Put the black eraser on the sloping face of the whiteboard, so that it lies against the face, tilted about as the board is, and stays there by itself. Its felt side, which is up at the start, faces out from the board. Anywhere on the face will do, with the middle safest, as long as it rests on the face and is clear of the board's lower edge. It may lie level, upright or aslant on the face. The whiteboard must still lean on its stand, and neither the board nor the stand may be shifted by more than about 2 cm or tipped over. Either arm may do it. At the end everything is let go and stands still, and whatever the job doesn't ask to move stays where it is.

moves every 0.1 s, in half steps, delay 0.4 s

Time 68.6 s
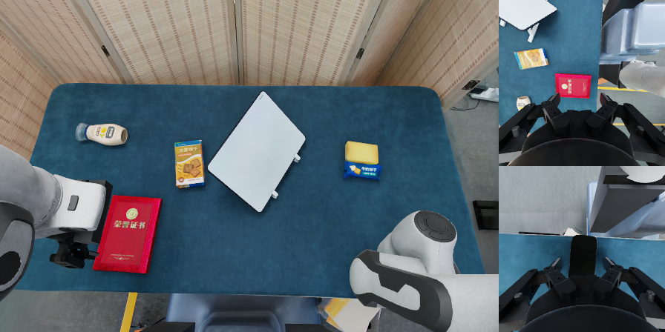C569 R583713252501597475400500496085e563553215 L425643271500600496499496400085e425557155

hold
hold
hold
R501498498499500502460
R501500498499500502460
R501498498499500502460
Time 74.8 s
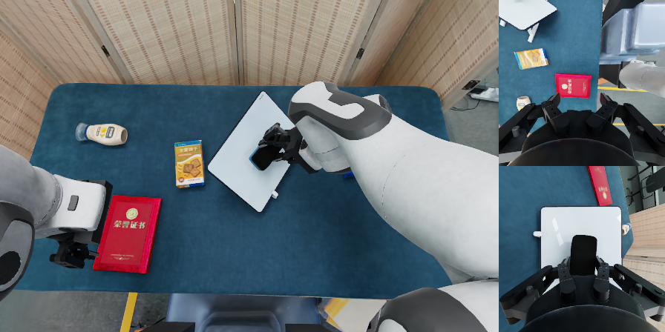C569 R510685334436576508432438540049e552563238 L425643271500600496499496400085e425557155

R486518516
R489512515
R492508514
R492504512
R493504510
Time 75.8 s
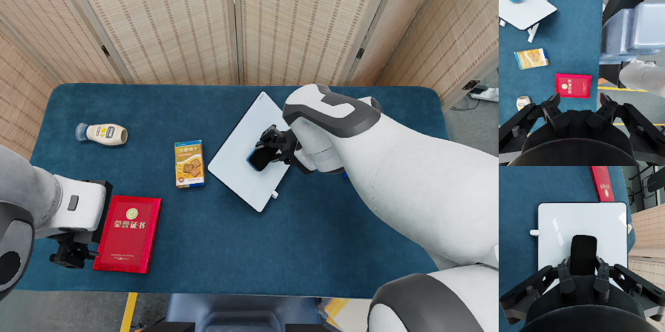C569 R508689335436576508432438540049e551565241 L425643271500600496499496400085e425557155

hold
R502498501500500500536
R503498499500500500536
R503498499500500500536
R503498497500500500528
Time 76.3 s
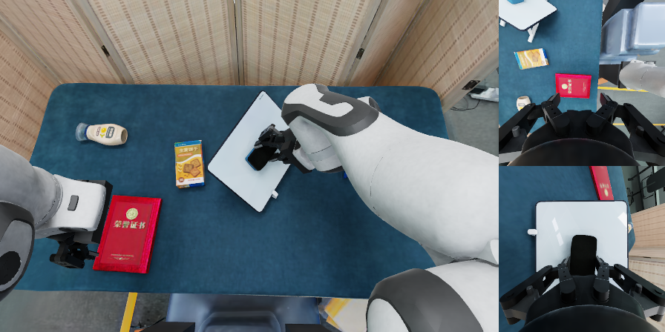C569 R507690336435576508432438540049e552565241 L425643271500600496499496400085e425557155

R517468486500498500518
R533436475500498500509
R543400467
R548376456
R539400452
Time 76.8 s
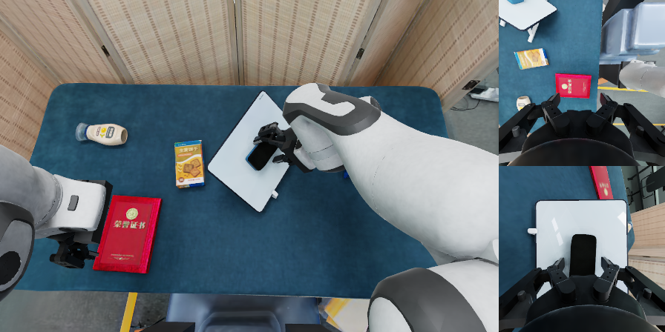C569 R508689336435576509433438540080e552565241 L425643271500600496499496400085e425557155

R526436452494498495500
R512472455491498496500
R504496458489498495500
R504502462488498497500
R504502467491498496500
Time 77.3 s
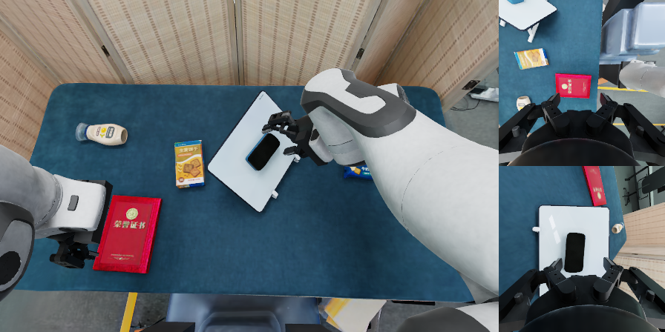C569 R513676337434574512434435537085e553560234 L425643271500600496499496400085e425557155

R503496473493498497500
R504492482
R502490490
R499494497
hold
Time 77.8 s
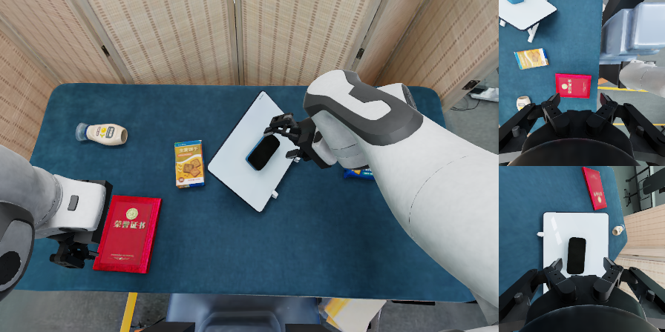C569 R514673333435575510433437538085e553558230 L425643271500600496499496400085e425557155

hold
R501504503
R501504503
R500504504
R500504504
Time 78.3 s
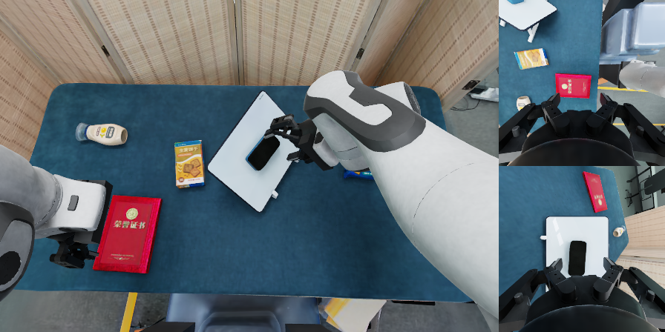C569 R515672331436576508432438539085e552557228 L425643271500600496499496400085e425557155

R500504504
R500504504
R500504504
R500504504
R500502504
R500502504
R500500504
R500500504
R499500506
R500500504
R500500504
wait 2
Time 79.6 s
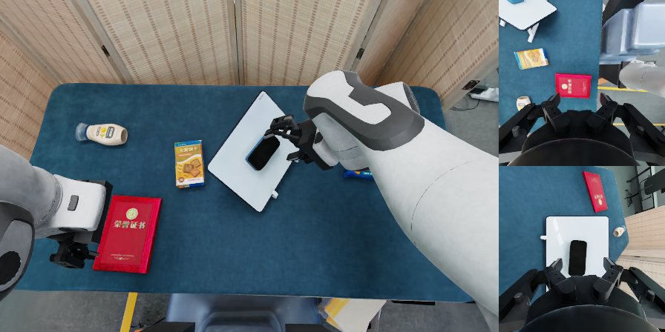C569 R515672331436576508432438539085e552557229 L425643271500600496499496400085e425557155

done
